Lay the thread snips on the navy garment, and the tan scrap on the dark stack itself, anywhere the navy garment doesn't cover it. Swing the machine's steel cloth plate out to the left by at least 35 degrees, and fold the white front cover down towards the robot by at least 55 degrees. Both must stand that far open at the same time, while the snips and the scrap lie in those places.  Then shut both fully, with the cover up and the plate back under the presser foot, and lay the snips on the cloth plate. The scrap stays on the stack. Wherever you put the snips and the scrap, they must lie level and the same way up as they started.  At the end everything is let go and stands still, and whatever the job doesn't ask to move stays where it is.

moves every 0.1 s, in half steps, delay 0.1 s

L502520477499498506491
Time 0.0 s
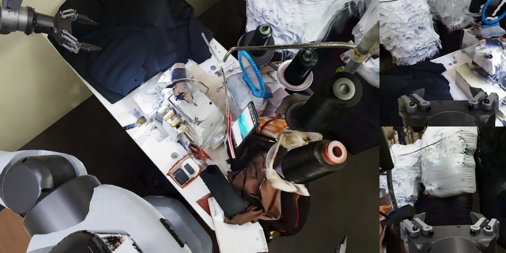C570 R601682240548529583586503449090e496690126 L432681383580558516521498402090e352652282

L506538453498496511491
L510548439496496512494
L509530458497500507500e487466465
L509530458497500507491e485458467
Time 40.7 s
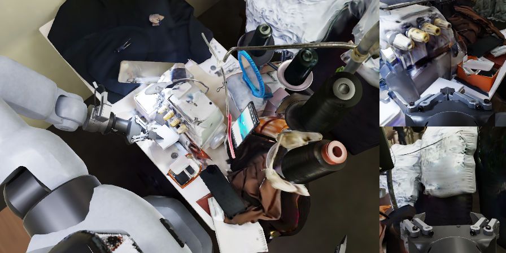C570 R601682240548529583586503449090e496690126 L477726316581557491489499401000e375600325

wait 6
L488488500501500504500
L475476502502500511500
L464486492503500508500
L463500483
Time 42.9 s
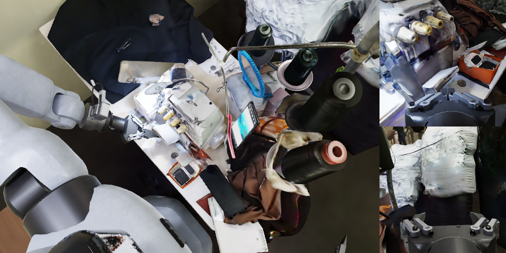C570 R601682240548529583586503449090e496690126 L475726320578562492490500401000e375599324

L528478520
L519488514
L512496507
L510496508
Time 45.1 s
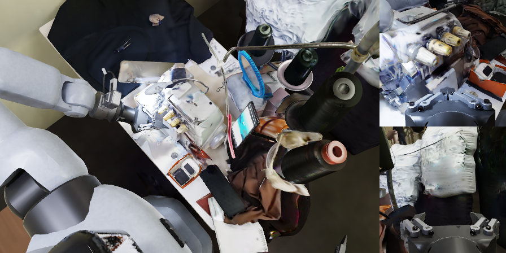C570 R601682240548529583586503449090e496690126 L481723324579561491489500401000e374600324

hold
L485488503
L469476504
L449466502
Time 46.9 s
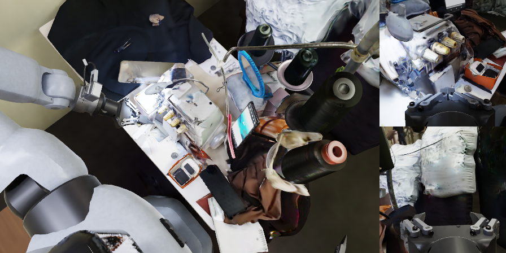C570 R601682240548529583586503449090e496690126 L467714328576564490488498401000e376585315

L466486536504502509500
L470490541504500509500
L463486550500500512500
L456484564504500514500
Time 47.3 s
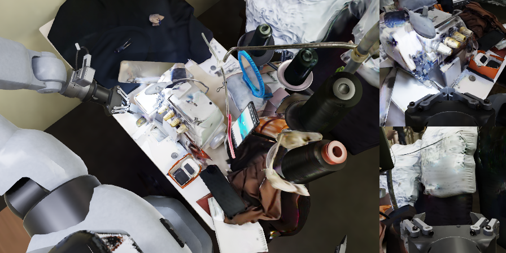C570 R601682240548529583586503449090e496690126 L459710337570571490487498401000e377579311

L466492570506502513500
L475498576503502512500
L481498577502502511500
L485500579505500511500
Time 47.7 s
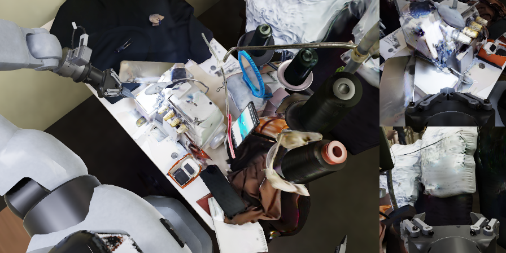C570 R601682240548529583586503449090e496690126 L454710349564576489486498401000e378579312

L487504580505500511500
L489504579504502509500
L493502555503500505500
L493502555503500508500
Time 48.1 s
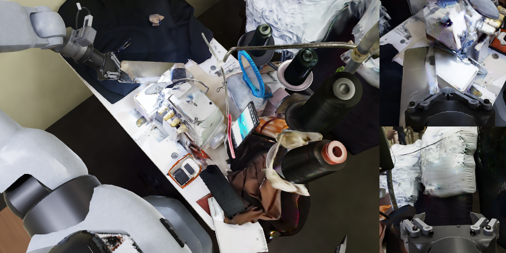C570 R601682240548529583586503449090e496690126 L451711363558581490486498401000e379583317

L490506559501500509500
L493502569504500507500
L491502556504500507500
L495508544e509514521
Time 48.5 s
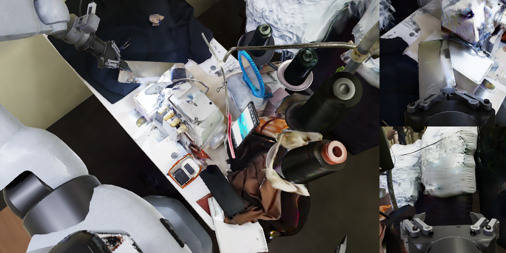C570 R601682240548529583586503449090e496690126 L449712373554584491485499401000e379586320

L497512533502500503500e509516521
L496514527
L498510523
L496512517
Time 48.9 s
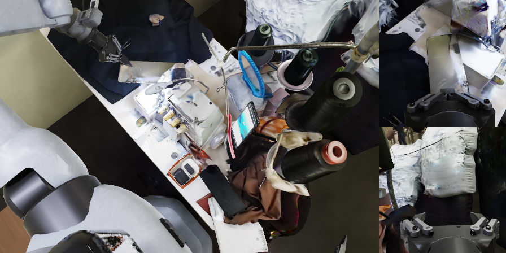C570 R601682240548529583586503449090e496690126 L449714377552585492485499401000e380589323

L499512510
L500510507
L501510509
L499510510
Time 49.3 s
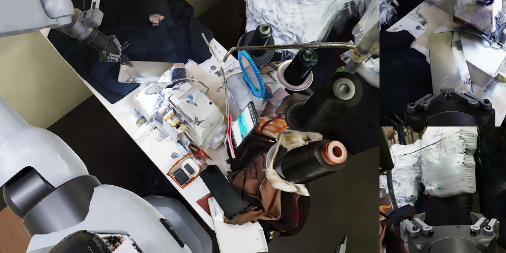C570 R601682240548529583586503449090e496690126 L449717378552585491485499401000e380591324

L499510510
L499506510
L500502507
L501500504
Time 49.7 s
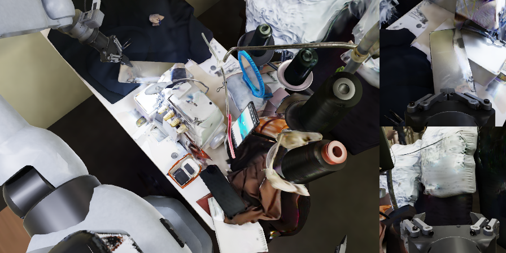C570 R601682240548529583586503449090e496690126 L449718379552585491485499401000e380593325

L501500504
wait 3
L501502502
L503506501
L504508499
L504510499
L502510489
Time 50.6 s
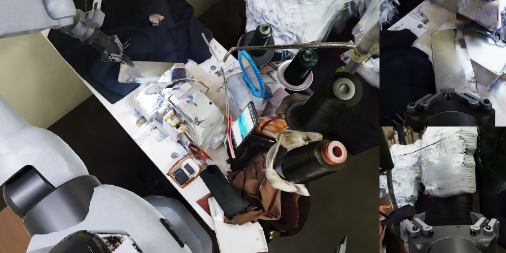C570 R601682240548529583586503449090e496690126 L450718380553585493485501401000e380593325

L499508479
L503508446
L509508422
L509508430494502502500
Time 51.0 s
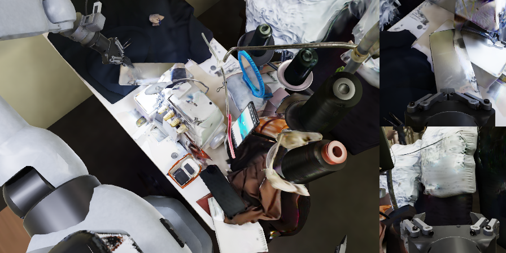C570 R601682240548529583586503449090e496690126 L451718374553585494486502401000e380590324

L516508432494502502500
L522508428
L520506435
L523508440
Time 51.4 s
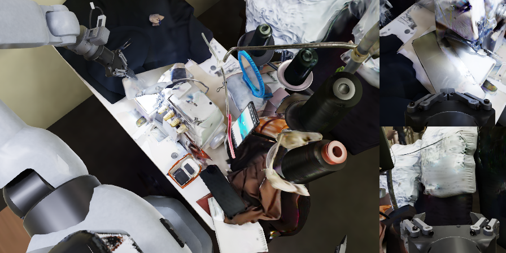C570 R601682240548529583586503449090e496690126 L455718363553585492485500401000e381585321

L523508447
L528508444
L514506462
L509504473e508492502
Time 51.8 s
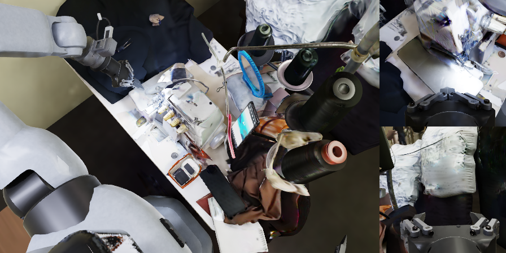C570 R601682240548529583586503449090e496690126 L460718356553585492485500401000e381584320

L510506475e508492502
L515506471
L512506475
L511506476
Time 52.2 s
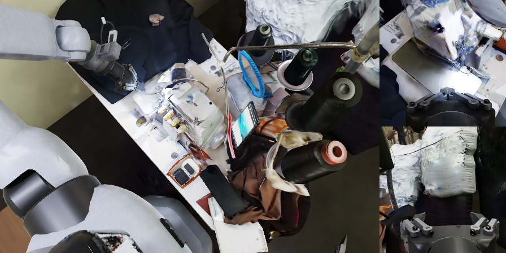C570 R601682240548529583586503449090e496690126 L463718353552585493485500401000e382583320

L511508476
L507506478
L513512472
L518512472
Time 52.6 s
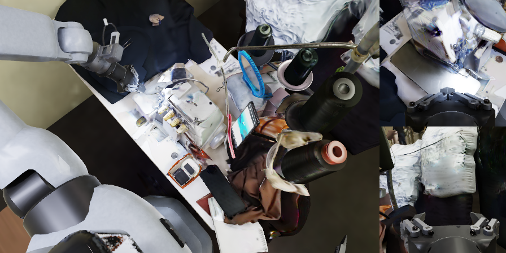C570 R601682240548529583586503449090e496690126 L465718352553585493485500401000e382583321

L508512476e499508506
L506510477
L506520472e500510507
L508514476
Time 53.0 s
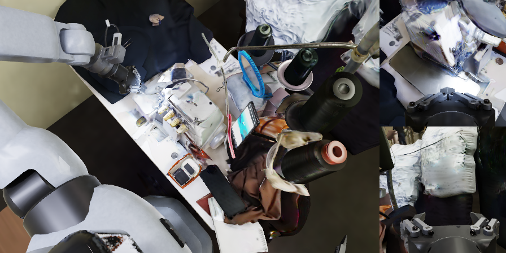C570 R601682240548529583586503449090e496690126 L466718352553585493486501401000e382583321

L503520475e499510506
L500500500500500500500
L500500500
hold
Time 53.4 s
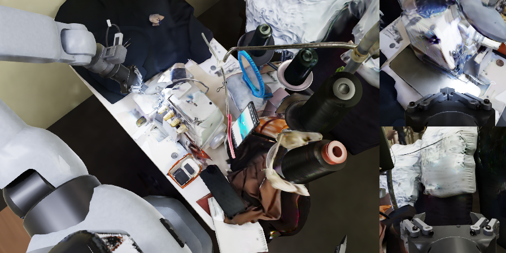C570 R601682240548529583586503449090e496690126 L466718352552585493486501401000e382583321

hold
hold
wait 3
L493478504502498499500
L488456510
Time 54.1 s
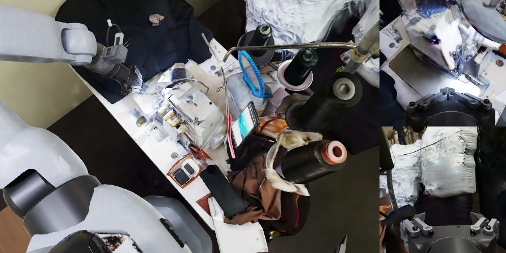C570 R601682240548529583586503449090e496690126 L466716352553585494486501401000e382582320

L470466531500488500514
L458486549499478498508
L459496543500480500506
L458498546501480502505
